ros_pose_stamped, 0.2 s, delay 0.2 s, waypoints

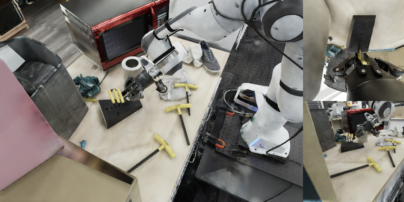R 620 173 88, 55 62 -56, -75 67 1, 26. Camera 246 659 824, 26 -56 -79, -90 -43 0
pose: {position: {x: 0.6203, y: 0.1734, z: 0.0876}, orientation: {x: -0.358, y: 0.807, z: 0.197, w: 0.427}}
gripper: {position: 0.0256}

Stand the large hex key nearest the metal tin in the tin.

pose: {position: {x: 0.6171, y: 0.1719, z: 0.0899}, orientation: {x: -0.358, y: 0.807, z: 0.197, w: 0.426}}
gripper: {position: 0.0252}
